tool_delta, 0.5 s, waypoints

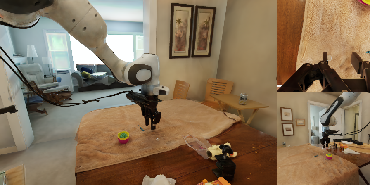R 54 343 610, 1 100 0, -51 0 86, 48. Camera 441, 0 27 96, 100 1 0

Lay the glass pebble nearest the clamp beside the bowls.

R466490526500501500500
